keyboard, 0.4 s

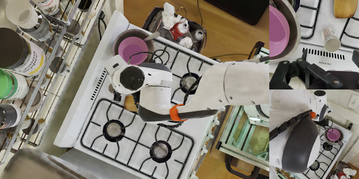R -56 1203 92, -17 99 3, -22 0 -98, 87. Camera 1360, 1 100 6, 100 -1 0

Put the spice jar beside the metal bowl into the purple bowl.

> a4 f6 s10
